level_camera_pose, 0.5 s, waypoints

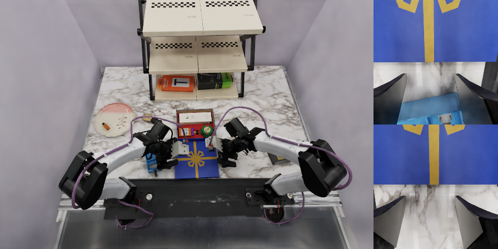R 164 906 351, -54 84 -4, -5 2 100, 69. L -79 904 343, 54 84 2, 5 -1 -100, 70. Camera 929, 0 86 51, 100 0 0
R541727338446584496495502600069 L480726336554584502505499400070

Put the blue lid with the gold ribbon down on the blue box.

R540728339446584497495500600070 L481727336554584503505500400070
